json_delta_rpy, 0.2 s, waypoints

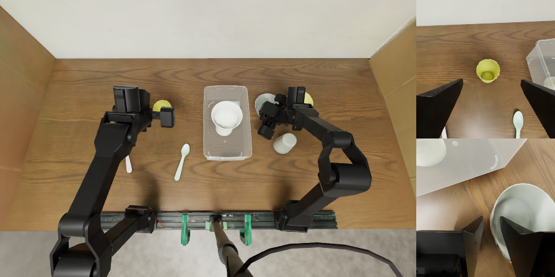R 418 -216 39, 42 34 -84, 85 -46 24, 25. L 362 221 203, 66 -5 -75, -7 -100 1, 86. Camera 62 31 788, 32 -1 -95, 0 -100 0

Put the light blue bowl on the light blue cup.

{"right": {"position": {"x": 1.7, "y": 1.0, "z": -1.4}, "rotation": {"roll": -0.3, "pitch": -0.5, "yaw": -0.3}, "grip": 0.09}, "left": {"position": {"x": 0.0, "y": -0.1, "z": 0.0}}}
